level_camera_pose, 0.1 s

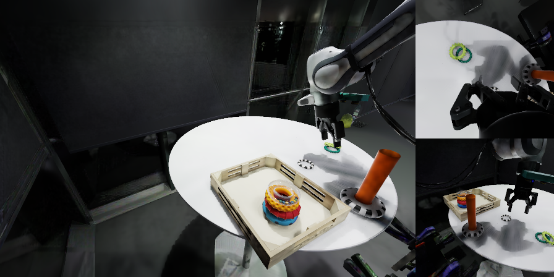R 479 346 572, 28 94 -21, -12 -18 -98, 82. Camera 445, -2 48 88, 100 4 0
R620587393528594479488482402082

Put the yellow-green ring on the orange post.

R625589401534591476498476403082
